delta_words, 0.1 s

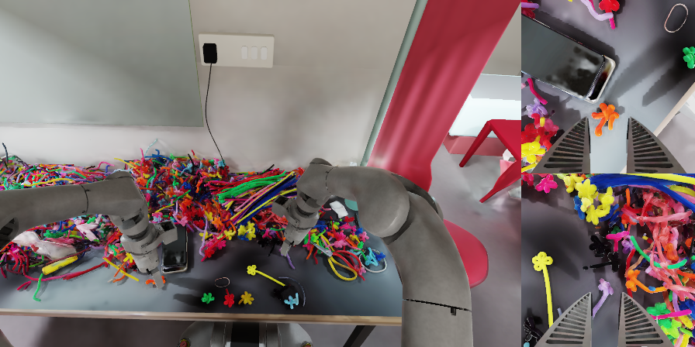R 122 912 584, -11 99 9, 60 -1 80, 41. L -296 916 473, 0 100 -2, 59 -1 -81, 57. Camera 962, 2 70 72, 100 -3 0

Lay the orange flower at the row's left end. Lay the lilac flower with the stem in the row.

R left 3 down 2 tipaway 0 close 1 L right 1 away 6 tipaway 1 open 1
